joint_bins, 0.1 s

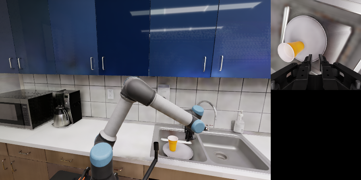R joints -248 -62 94 -122 -71 2, 432 -509 96, 31 12 -94, -89 -32 -33, 17. Camera -582 -308 681, 96 20 -20, 21 -98 0

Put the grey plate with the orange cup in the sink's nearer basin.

128 128 128 128 128 128 50
